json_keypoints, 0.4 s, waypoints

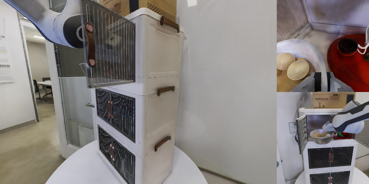R 552 35 649, 67 13 -73, 5 -99 -13, 3. Camera 82 -322 629, 90 40 -20, 41 -91 1
{"arm": {"points": [471.3, 19.5, 735.9, 551.7, 46.2, 650.1, 552.8, 23.0, 647.1]}}

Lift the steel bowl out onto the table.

{"arm": {"points": [420.4, 59.0, 685.6, 476.9, 123.6, 601.1, 487.5, 107.0, 597.8]}}
